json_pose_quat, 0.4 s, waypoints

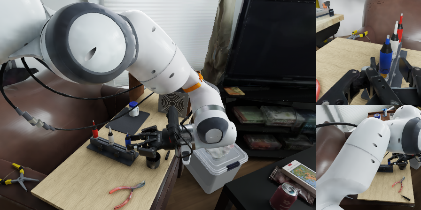R 455 -153 301, -31 93 -20, 95 31 0, 42. Camera 45 -392 744, 81 29 -52, 36 -93 4
{"arm": {"position": [0.455, -0.153, 0.301], "rotation": [0.510, -0.453, -0.630, -0.371], "gripper": 0.042}}

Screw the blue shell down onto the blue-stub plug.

{"arm": {"position": [0.450, -0.149, 0.310], "rotation": [0.388, -0.511, -0.715, -0.278]}}
